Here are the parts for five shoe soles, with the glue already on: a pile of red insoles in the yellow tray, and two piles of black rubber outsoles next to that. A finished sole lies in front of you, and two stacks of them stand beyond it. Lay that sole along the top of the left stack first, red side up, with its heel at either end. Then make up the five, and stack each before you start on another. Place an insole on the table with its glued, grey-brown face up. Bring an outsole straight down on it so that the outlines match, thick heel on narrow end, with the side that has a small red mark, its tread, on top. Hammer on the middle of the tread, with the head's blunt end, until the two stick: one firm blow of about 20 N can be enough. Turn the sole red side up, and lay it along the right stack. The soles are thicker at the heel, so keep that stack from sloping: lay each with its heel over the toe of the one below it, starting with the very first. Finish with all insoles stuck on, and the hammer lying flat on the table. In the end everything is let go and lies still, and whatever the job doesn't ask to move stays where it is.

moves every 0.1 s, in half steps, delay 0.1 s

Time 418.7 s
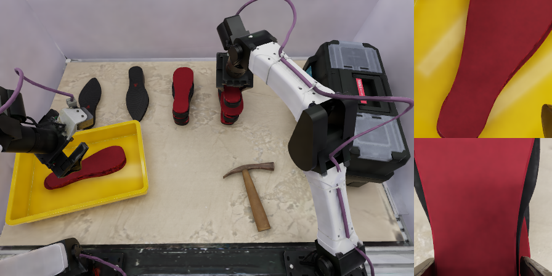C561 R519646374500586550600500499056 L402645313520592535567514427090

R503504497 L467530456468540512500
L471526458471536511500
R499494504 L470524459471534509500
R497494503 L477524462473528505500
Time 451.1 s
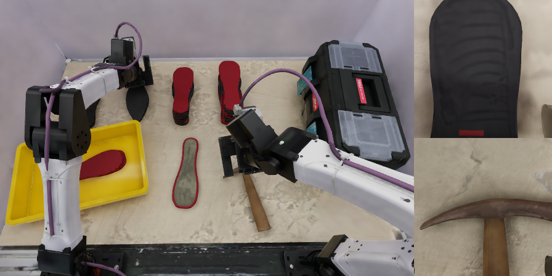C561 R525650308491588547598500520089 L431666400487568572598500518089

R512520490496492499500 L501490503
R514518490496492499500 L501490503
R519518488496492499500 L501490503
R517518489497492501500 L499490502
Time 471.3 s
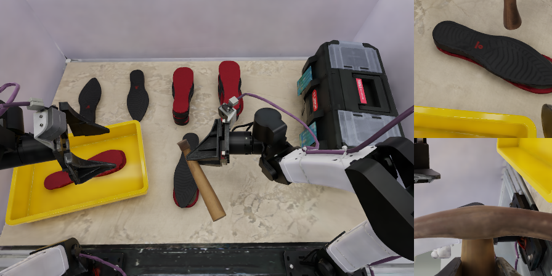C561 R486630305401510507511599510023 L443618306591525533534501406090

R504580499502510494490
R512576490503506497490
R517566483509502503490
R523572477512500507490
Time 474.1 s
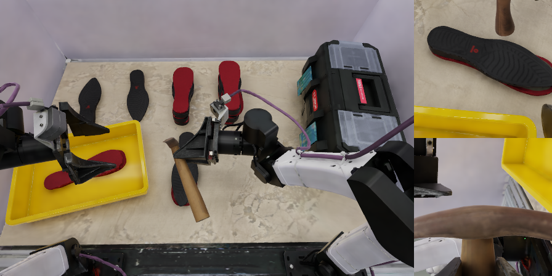C561 R479628300401512509513598513023 L443618306591525533534501406090

R505594493494504498490
R502574501
R511564493504502506490
R518552485509502510490
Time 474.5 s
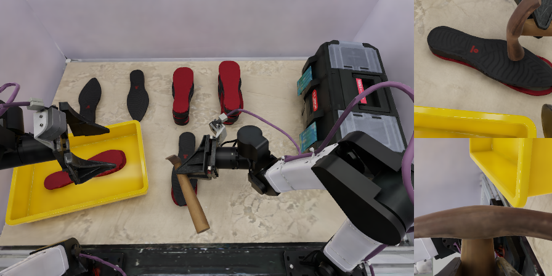C561 R480644300402518510519598506023 L443618306591525533534501406090

R524558481510500512490
R525562479504500506490
R510512491
R492462505488504491490
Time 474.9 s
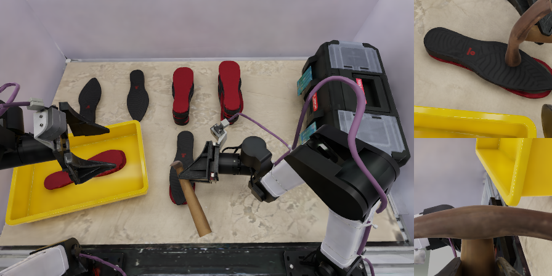C561 R481645298401507509508598517023 L443618306591525533534501406090

R491414507485504488490
R493370508490504492490
R497390503
R499436497
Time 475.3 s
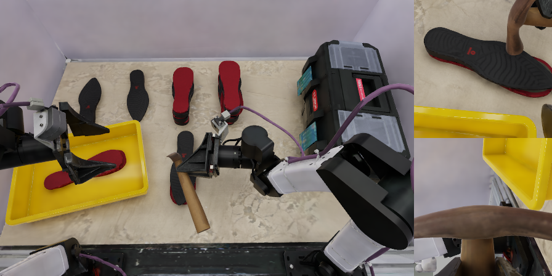C561 R480629301401510512511598514023 L443618306591525533534501406090

R499494496494500494490
R499526496489500490490
R497516497494500494490
R496504499
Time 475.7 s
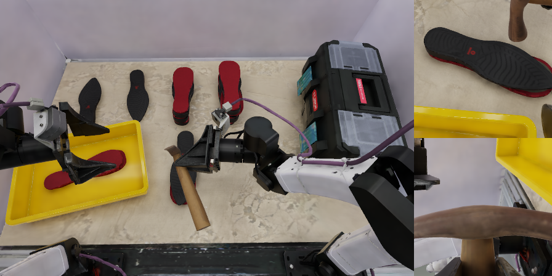C561 R480629300402513511514598510023 L443618306591525533534501406090

R496500499
R496498499
R496496499
R496496499
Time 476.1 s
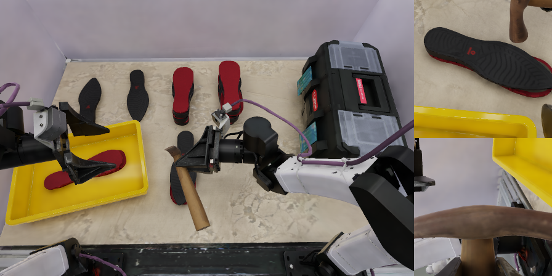C561 R480629300402514512515598509023 L443618306591525533534501406090

R498496499
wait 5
R502500501503500499490 L504502501499498502500
R506502502503500497490 L507506505497494501500
R518510504505502487490 L517516512494486506500
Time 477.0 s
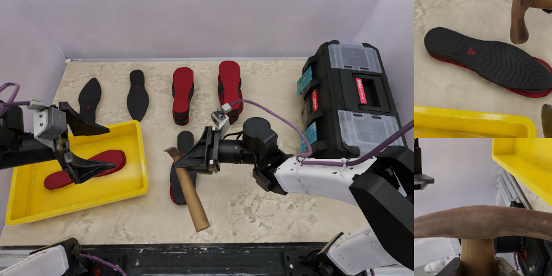C561 R480629300402514511515598511023 L443617307591525534535500406090

R528518506506504477490 L526526516488478509500
R546528508508506465490 L536534530484466514500
R559528508513508458490 L537536550482454515500
R568530512518510451490 L536540566477444515500
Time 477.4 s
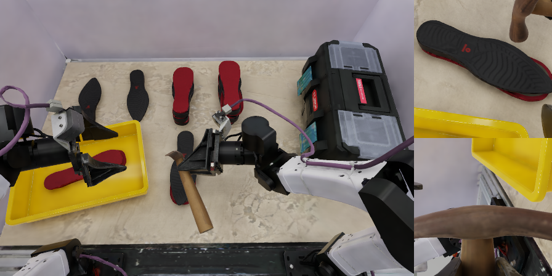C561 R483633300404525513527595515023 L450623306587533538541495409090

R572540511515510446490 L532540575477436515500
R575552506513510441490 L529538579479432516500
R578560501511508440490 L527542578481428517500
R581562499509508439490 L523546576481428517500
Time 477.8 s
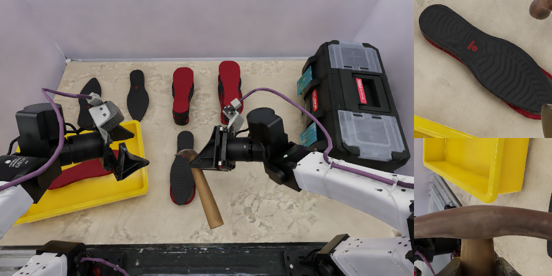C561 R491637303413544522548584523023 L459629312574546548559489420090

R584558498511508440490 L522548576483426517500
R585552501511510440490 L519542577485426518500
R585546501513510441490 L522530580489428517500
R585544501513510441490 L525514585494430517500
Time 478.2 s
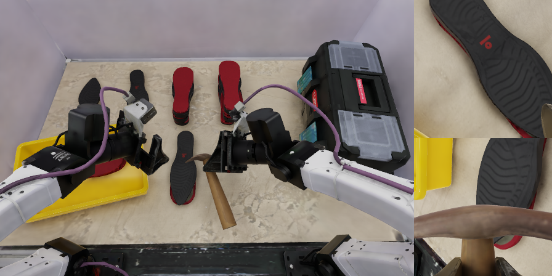C561 R501645304429564529570567525023 L466642317553564555579486440090

R585542499515508442490 L529506585496430516500
R586542497513508441490 L531510579495432515500
R585542494513508441490 L530516570492432516500
R585540494513508441490 L526524563490434516500
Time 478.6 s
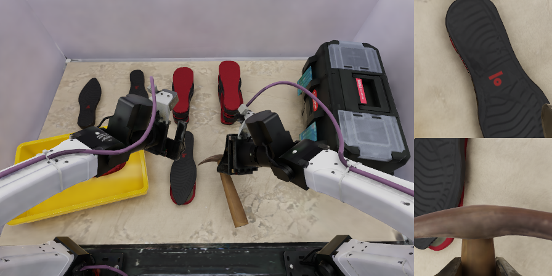C561 R510651306448577538585545526023 L474646327533573560592490462090

R588538498515510442490 L524526558488434517500
R587540500515510442490 L517524548489440517500
R590542498513510441490 L512520543492446516500
R585550494510510444490 L501512528495456513500
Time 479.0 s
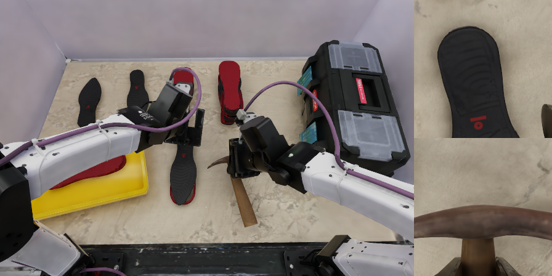C561 R517655308466582547593524527023 L481652334512580558599495487090

R582558489506510449490 L493504519500466513500
R572558483500508458490 L487496512503476510500
R565562479495506466490 L488490510505484508500
R556558480495504473490 L488490510508490507500
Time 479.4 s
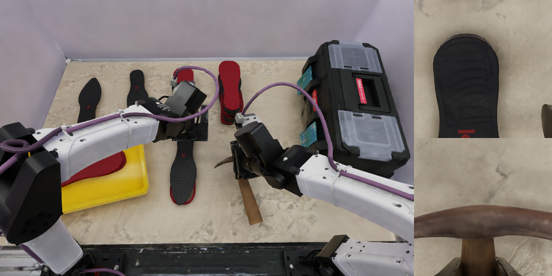C561 R522659309479583551596509525023 L482654335503583556600497498090

R547554481495504477490 L491488512509492505500
R545548482495504479490 L493488514511494506500
R543546481495504479490 L493488514511494506500
R541546481496504482490 L493490512509494505500
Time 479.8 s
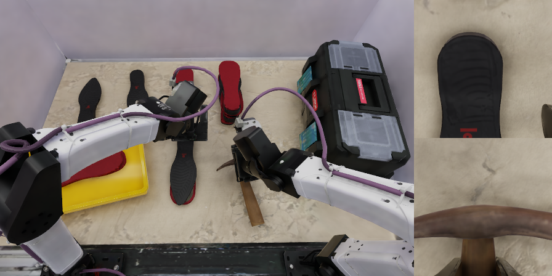C561 R523662309480584551597507525023 L481654335501583556600499500090

R541548481496504482490 L497490509508496503500
R542544477494502481490 L499492508
R542540477494502481490 L501496504
R540538478494502481490 L503496503
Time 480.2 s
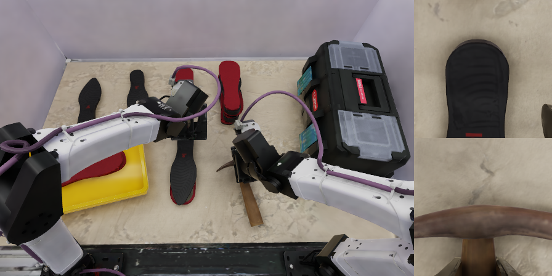C561 R523665309481583552597507525023 L480653336498581559600501501090

R540536478493502483490 L504498501
R542534477492504480490 L506498502
R543532475492504480490 L504498501
R543532475492504480490 L504498501
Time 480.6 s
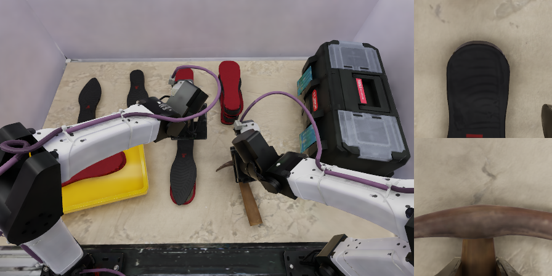C561 R523665310480583552597507525023 L480653336498581559600501502090

R543532475492504480490
R543532475492504480490
R541530474492502482490
R535524479493502485490
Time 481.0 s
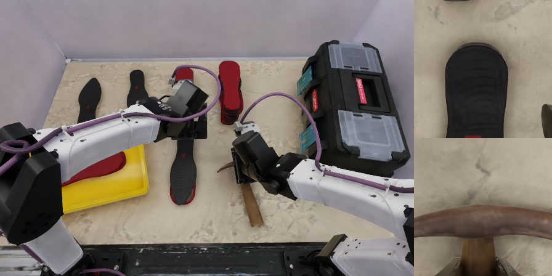C561 R525667308484584552597504524023 L480653337499581559600500502090

R525514484493500489490
R514506490496500492490
R506502496
hold
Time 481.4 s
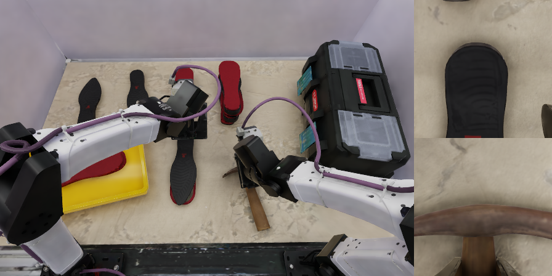C561 R528669306489586550597499523023 L480653337499581559600500502090

hold
hold
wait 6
R497498501499500502540
R497498501499500502540
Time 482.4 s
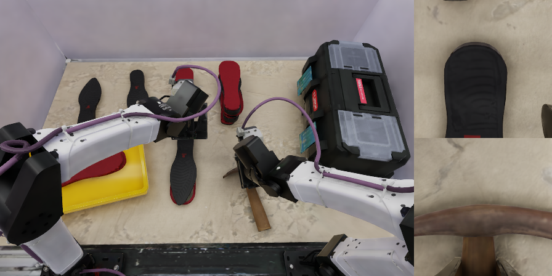C561 R529669306489586550597499523025 L481653337499581559600500501090

R497498501499500502539
R498498499499500502505
hold
hold
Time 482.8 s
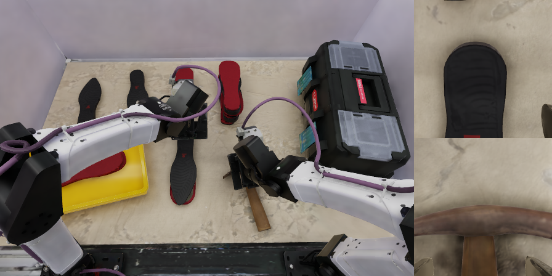C561 R528669306488586550597499523063 L481653337499581559600500501090

hold
hold
R498494499499500502527 L500506500
R500490500499500502527 L500514500
R498478499499500502520 L502534501
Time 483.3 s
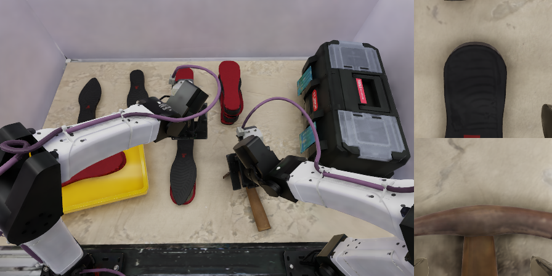C561 R528669306488586550597499523089 L481653337499581559600500501090

R500466500 L500554500
R501452498 L499576497499502504500
R504444495 L495594492496502505500
R507440492496498501500 L495584492496502505500
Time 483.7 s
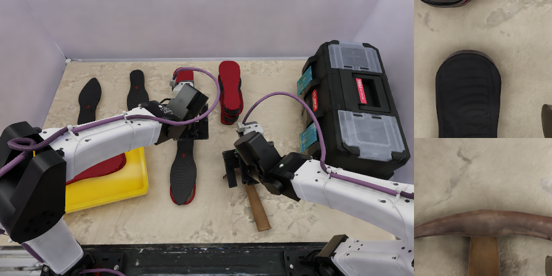C561 R527662308486584553597501523090 L482658337500580560600499501090

R509440493495498502500 L496564494
R507438498496496511500 L499540497
R507436505498494518500 L497528497
R503430514500492530500 L492528493496502505500
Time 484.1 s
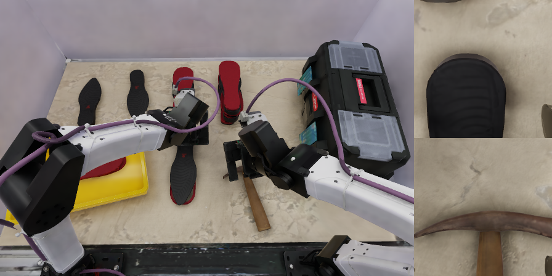C561 R526651310481581555597507524090 L482663338501579561600498501090

R497426520504488537500 L490530488495502507500
R489422526505484544500 L488530487494502506500
R481418529508482548500 L488530487494502506500
R473414533511480551500 L490528488494502506500
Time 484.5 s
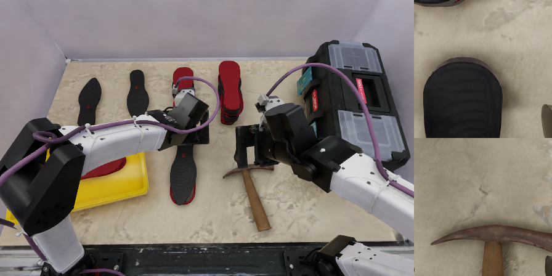C561 R529640315466575557594523525090 L482664338501579561600498501090

R466408535513480553500 L493520491496502505500
R468428525512482543500 L497508497
R468430523512482538500
R472436520512484536500 L499496502
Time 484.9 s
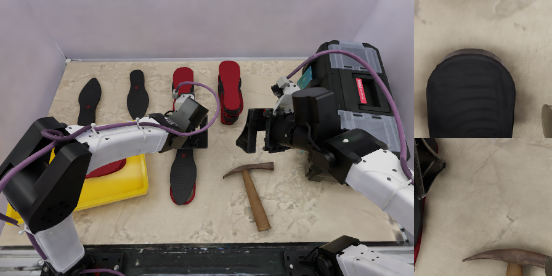C561 R527631319450564559587539531090 L481667337499581559600500501090

R475434523511486536500 L500496500
R479440522510490531500
R479444518509490527500
R480452514508490524500
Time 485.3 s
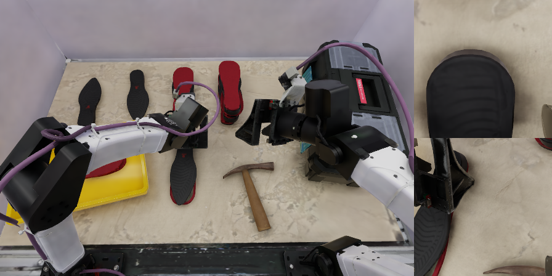C561 R525625322441555559580548536090 L481667337500581559600500500090

R484460514506492524500
R486462514505494521500
R486464514505494521500 L500496500
R487470512505494517500 L501496503
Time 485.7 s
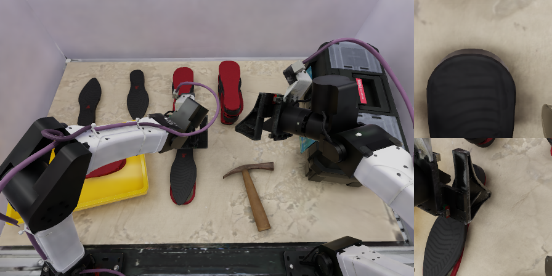C561 R525621323436549559576553538090 L481667337499581559600500500090

R487472512503494516500 L502496501
R489472513503496516500 L501496503
R490476511502496513500 L502496501
R492482510502496511500 L502496501
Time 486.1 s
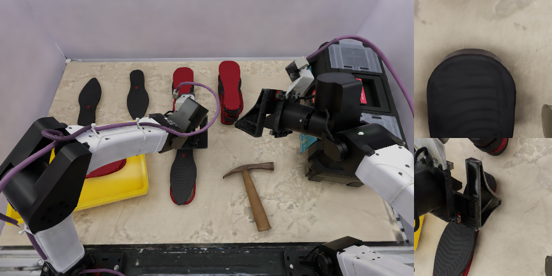C561 R524619324433545559573555540090 L481667337499581559600500500090

R491486507501496509500 L501496503
R493488508499498508500 L499496502
R494492506499498508500 L499496502
R494492506500498506500
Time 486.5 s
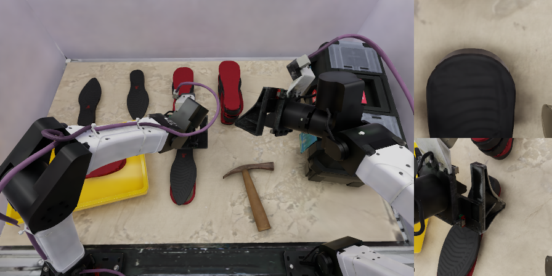C561 R524618324432544559572556540090 L481667336500581559600500500090

R494492506
R496494505 L499496502
R497496503
hold
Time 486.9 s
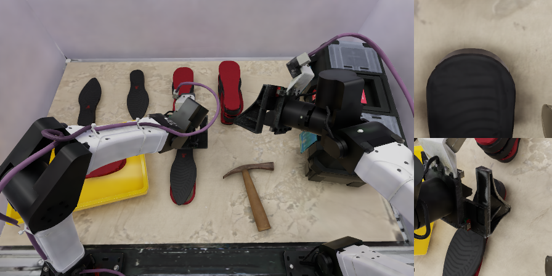C561 R523617325431543559570558541090 L481667336500581559600500500090

hold
hold
hold
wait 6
L500498500500500500460
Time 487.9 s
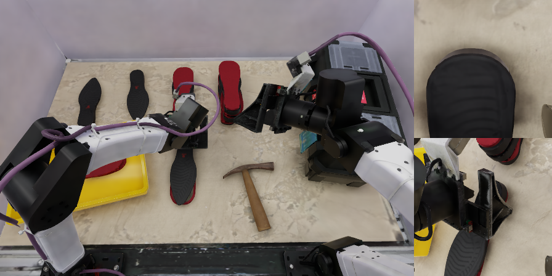C561 R523617325431542559570558541090 L481667336500581559600500500090

L500498500500500500460
L500498500500500500460
L502498501500500500460
L500498500500500500460
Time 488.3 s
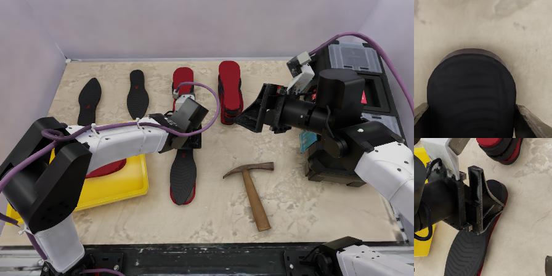C561 R523617325431542559570558541090 L481667336500581559600500500052

L500498500500500500460
hold
L502494501
L500490500
L500480500
L502468501
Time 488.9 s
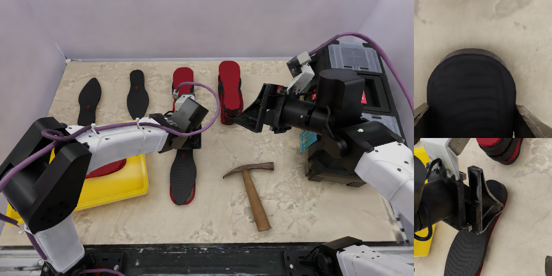C561 R523617325431542559570558541090 L481667336499581559600501500051

L503454503
L508440507504500495490
L511438506503498486490
L512442502501498479490
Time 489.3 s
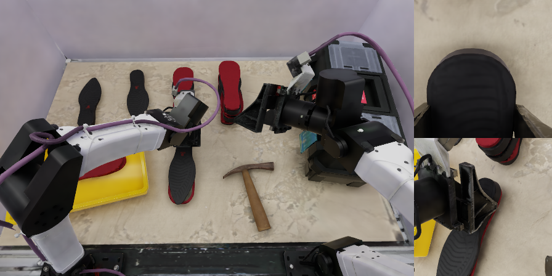C561 R523617325431542559570558541090 L481661336500581559600500500051

L515452499497496467490
L522460499497494456490
R501502498497502503500 L522466499496492447490
R499504497496502505500 L522474497493490442490
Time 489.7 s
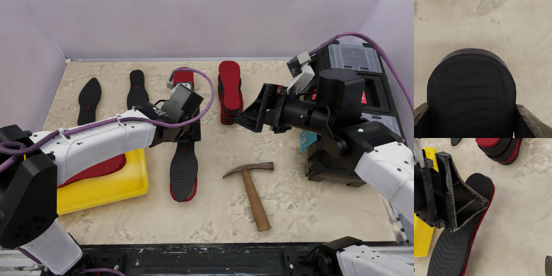C561 R523617325431542559570558541090 L483653336511580559599486501051

R496508499491508514500 L529478496493492438490
R492512499489512519500 L537476498494492434490
R489512502485518531500 L540470500495492432490
R485506507486522538500 L542464502497492431490
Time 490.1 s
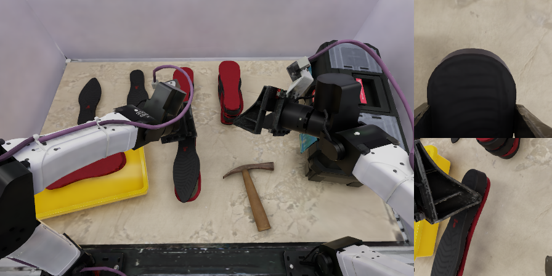C561 R523621324431543559569565533090 L483651334527578557593463507051

R483500511486526544500 L544458503498492429490
R483492513486528546500 L543456505498494429490
R480486514487528548500 L543454505499494427490
R476484513486528550500 L543450505499494427490
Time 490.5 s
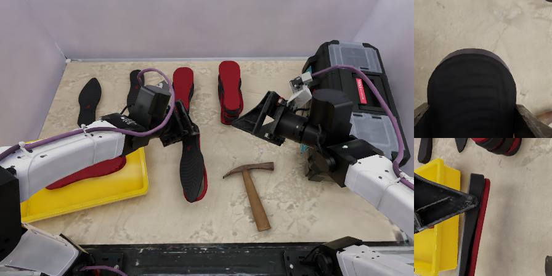C561 R522625325433538563559579515090 L486648333544570557579440512051

R476486513486528550500 L543446505499494427490
R476490513486528550500 L543442505501494426490
R477492515486530550500 L542436507501494426490
R479494516484530550500 L538434505502494424490
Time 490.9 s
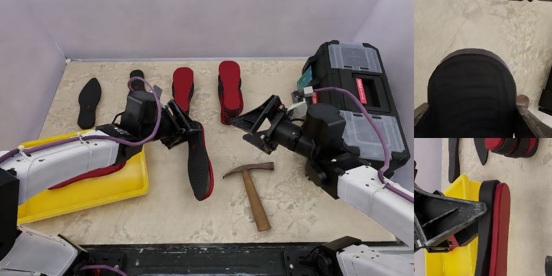C561 R518628324434531568542591500090 L489646333558558558560422518051

R481492517484532550500 L537430505502496424490
R483488517486532550500 L535428504504496425490
R481488517487530548500 L533432503503496427490
R479488516487530547500 L531436503503496427490
